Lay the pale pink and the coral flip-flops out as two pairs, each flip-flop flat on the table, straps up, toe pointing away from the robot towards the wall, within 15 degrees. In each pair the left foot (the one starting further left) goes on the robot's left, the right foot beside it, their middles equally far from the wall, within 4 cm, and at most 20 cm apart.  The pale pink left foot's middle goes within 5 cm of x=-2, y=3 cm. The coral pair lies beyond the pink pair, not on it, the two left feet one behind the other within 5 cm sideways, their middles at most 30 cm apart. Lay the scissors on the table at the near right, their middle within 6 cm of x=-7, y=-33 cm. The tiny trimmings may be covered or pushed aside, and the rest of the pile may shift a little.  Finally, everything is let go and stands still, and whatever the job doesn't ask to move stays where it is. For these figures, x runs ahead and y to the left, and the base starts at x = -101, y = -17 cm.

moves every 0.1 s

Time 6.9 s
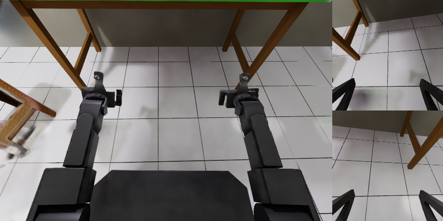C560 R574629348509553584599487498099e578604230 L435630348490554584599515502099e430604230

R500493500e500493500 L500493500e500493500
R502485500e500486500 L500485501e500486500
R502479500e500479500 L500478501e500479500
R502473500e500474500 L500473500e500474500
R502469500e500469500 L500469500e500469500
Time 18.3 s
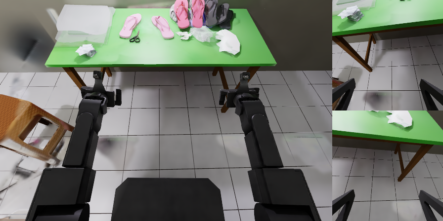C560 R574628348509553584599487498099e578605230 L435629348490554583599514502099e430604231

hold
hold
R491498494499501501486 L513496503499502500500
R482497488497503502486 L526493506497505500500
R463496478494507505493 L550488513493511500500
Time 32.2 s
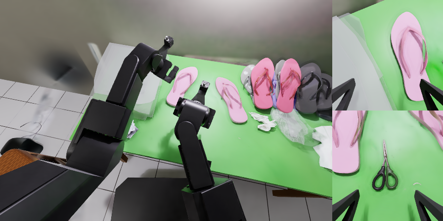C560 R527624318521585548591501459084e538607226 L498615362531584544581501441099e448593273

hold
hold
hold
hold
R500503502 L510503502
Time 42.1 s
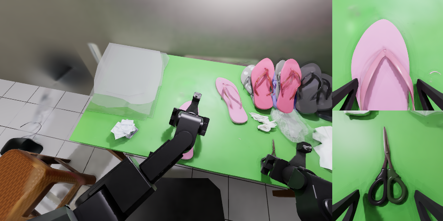C560 R598638271519588543591501459084e606579179 L524637315517586548594500466089e456605246

L501495500
L501496500
R500486503 L499491499
R499474505 L499484499
R496450519503492500500 L496473499
R495435530504484499500 L495466498
R496434550507477497500 L487459499504501498500e481496511
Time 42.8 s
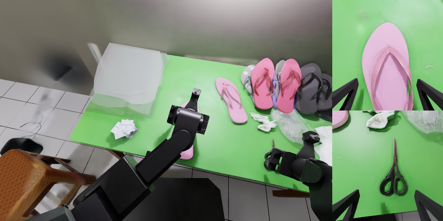C560 R595624276511590542596502470084e614575186 L521628314516587547595500468090e453605246

R489445560508474498500 L480457499505501497500e474495510
R486464566507472498500 L469463497506503498500
R483479566505469498500 L466469495505502497500
R489492566502471498500 L461477494504502497500
R495497566502473497500 L458483494504501497500
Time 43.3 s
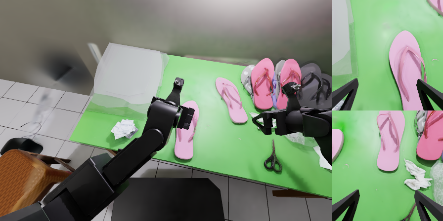C560 R583609305485585551598504521084e627572211 L507615313519583552594500465090e438603248

R496501567502475496500 L458489492504501498500
R495505567501478497500 L461490492503501498500
R495514561500485498500 L467491493503501498500
R494523554499492499500 L473492494502501498500
R490532532497496500500 L479495494
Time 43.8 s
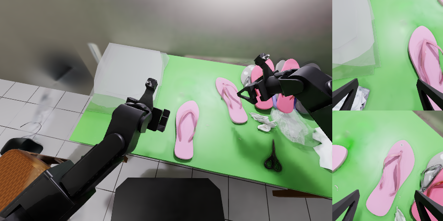C560 R575612337468582547582499558084e625571243 L487612311522580556593500464090e419599241

R494533519497501500500 L483495496
R502520507 L491496496
R503509502 L498498496
R504500501 L503498497
R504500501 L503499497
R504500501 L503499497
R504500501 L503499497
R504500501 L502499497
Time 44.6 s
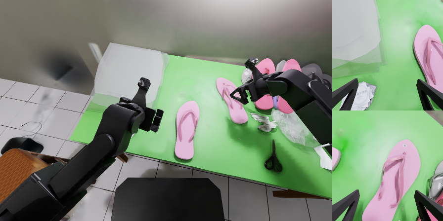C560 R573618340468583545582500557084e621574247 L483611311522580557593500464090e415597239

R503500501 L502499498
R503500500
R502499500
hold
R500510508
R499521516
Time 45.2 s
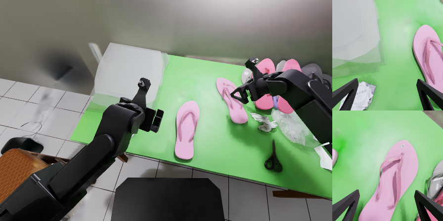C560 R575620343469583546582499557084e620574249 L484610310522580556593500464090e415597239

R495531518
R487535515
R487529510
R491522508
R495510504
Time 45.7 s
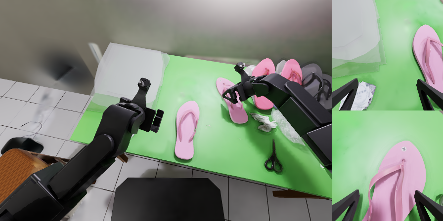C560 R572631349469583546583500556084e614577255 L484610310522580556593500464090e415597239

R497505501
R496502499
R496502499
R495501499
R495501499
R495501500
R496500500
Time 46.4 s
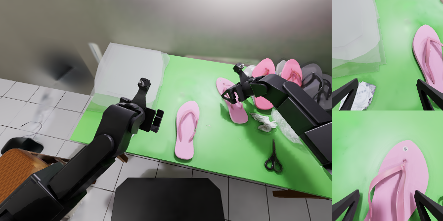C560 R571633349469584545583500556084e613578256 L484610310522580556593500464090e415597239

hold
hold
hold
R501499500500501499460
R501499500500501499460
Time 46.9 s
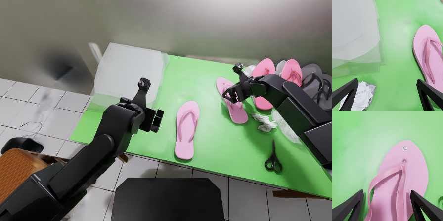C560 R571633349470584545583500556061e613578256 L484610310522580556593500464090e415597239

R498498500500500500460
R498499499500500500460
R499499500500500500460
R500499500500500500460
R500500499500500500460
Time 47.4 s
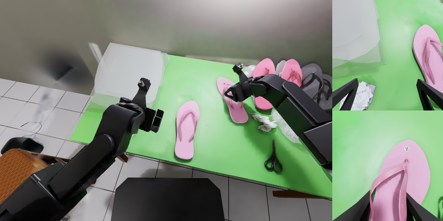C560 R571633349470584545583500556044e613578256 L484610310522580556593500464090e415597239

R499488499
R499477498
R491468486501502501490
R486463475503506501490
R475474456503509501490
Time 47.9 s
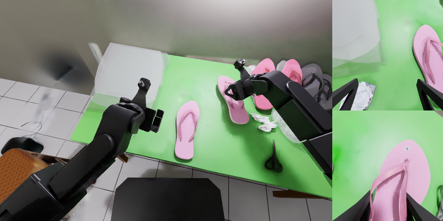C560 R568625345473585545587501550044e614579252 L484610310522580556593500464090e415597239

R468483446502512501490
R459487442503514502490
R451488443504514504490
R453491446503511505490
R460494450502509504490
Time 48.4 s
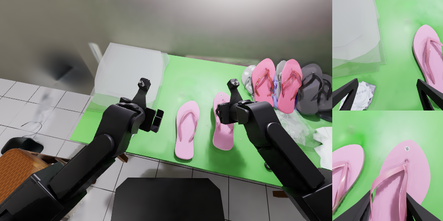C560 R553622317490584553598499520044e603594230 L484610310522580556593500464090e415597239

R471502464501505503490
R477507475501501503490
R492505489
R497500495
R498497499
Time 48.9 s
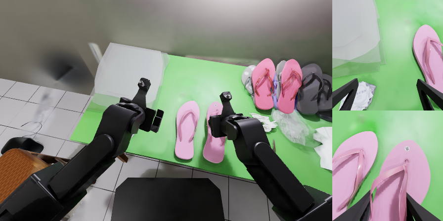C560 R546625309490584554599501517044e597597223 L484610310522580556593500464090e415597239

R498497499
R498497499
R499498498
R499499498
hold
hold
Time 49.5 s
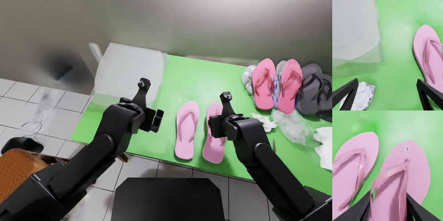C560 R546624308489583554598501517044e597597222 L484610310522580556593500464090e415597239

hold
R501510499
R502520499500499501490
R504527496
R508529496496501498490
R508518498497501498490
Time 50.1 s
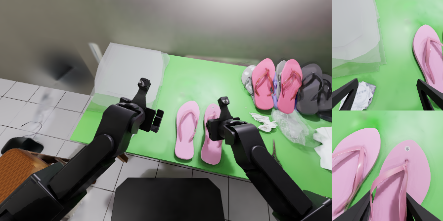C560 R545629308487582556598503519044e597597220 L484610310522580556593500464090e415597239

R506510499
R504506499
R504506500
R504506499
R504505500
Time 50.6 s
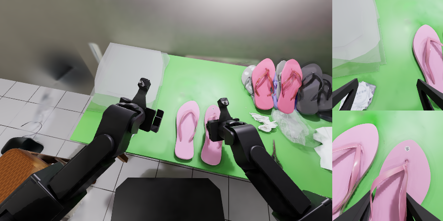C560 R545631308488583555598503519044e597597220 L484610310522580556593500464090e415597239

R503502500
R503501500
hold
hold
R501500500500500500532
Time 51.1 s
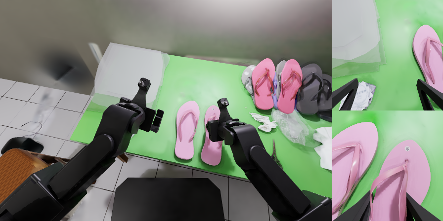C560 R546632308488583554598503518045e597597220 L484610310522580556593500464090e415597239

R501500500500500500532
R501500500500500500529
R501500500500500500509
hold
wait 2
R504486501
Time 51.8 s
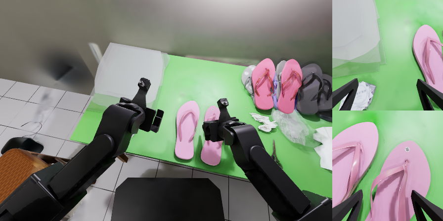C560 R546633307488584553598503519074e598597220 L484610310522580556593500464090e415597239

R507472503
R520449515505504498500
R529432525510507497500
R545437537515511496500
R555452539515513495500
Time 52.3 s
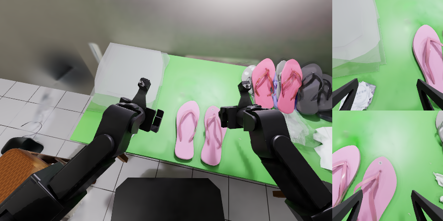C560 R558616313496581558600498509074e603594224 L484610310522580556593500464090e415597239

R564472537513515493500
R565481538513516492500
R568493538510517493500
R568496539510516494500
R562501541508513495500
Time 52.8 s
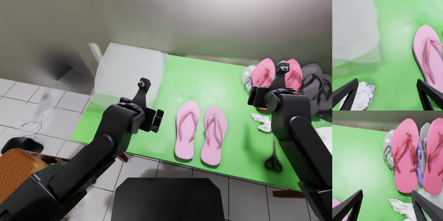C560 R591609333523565572597488480074e608591228 L484610310522580556593500464090e415597239

R554509540505510496500
R536514534501506498500
R523517527499504499500
R509509516e493502512
R501503507
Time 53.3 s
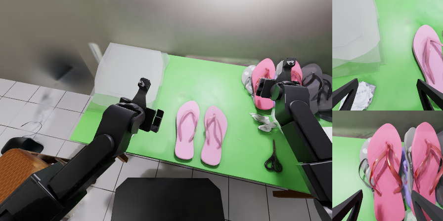C560 R606615344531563571595484473074e609589236 L484610310522580556593500464090e415597239

R494498504
R495497503
R495497504
R496497503
R498496503
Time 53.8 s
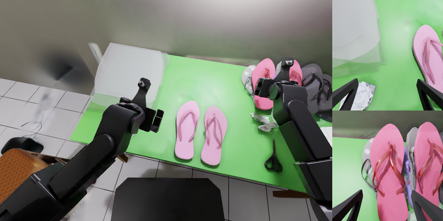C560 R604615345530563572595486472074e607590236 L484610310522580556593500464090e415597239

R500497501
R500498501
hold
hold
R504507509502500500517
R508515518503500500517
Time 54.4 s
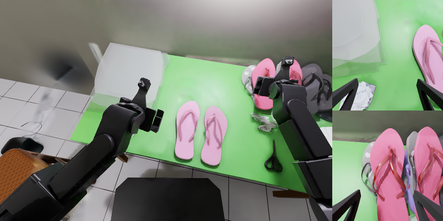C560 R604614347530560574595485473080e607590237 L484610310522580556593500464090e415597239

R512523522500501501510
R513526522
R511521517
R508518511
R503513504
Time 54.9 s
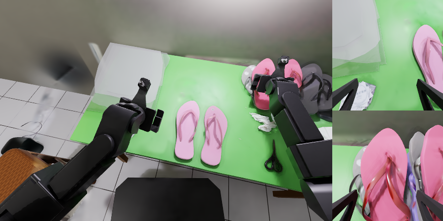C560 R610622357531559574595486471090e604590245 L484610310522580556593500464090e415597239

R500508500
R497504499
R496503500
R496503500
R497503500
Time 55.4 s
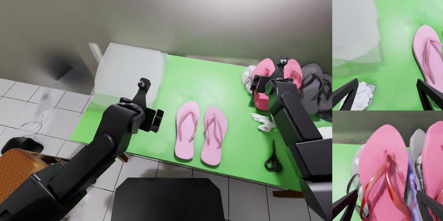C560 R610624357531560573595486471090e604590246 L484610310522580556593500464090e415597239

R498502500
hold
hold
hold
hold
R500499500501500500460
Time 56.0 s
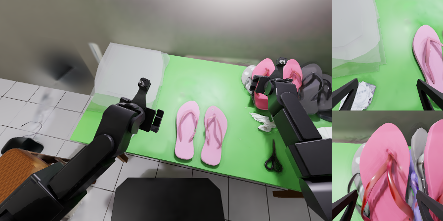C560 R610624357531561573595486471090e604590246 L484610310522580556593500464090e415597239

R500499500501500500460
R500500499500500500460
R500500499500500500460
R500500499500500500460
R500500499500500500460
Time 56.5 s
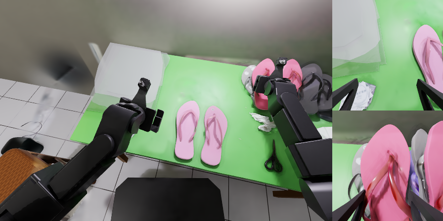C560 R610624357531560574595486472064e604590246 L484610310522580556593500464090e415597239

hold
R500488499
R499477500
R485468505500500500490
R472463511501499500490
